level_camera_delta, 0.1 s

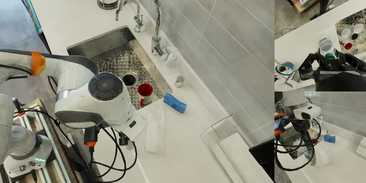R -40 692 205, 8 100 1, -7 0 100, 61. Camera 895, 0 88 47, 100 0 0

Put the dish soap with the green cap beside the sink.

R476501506500500500461
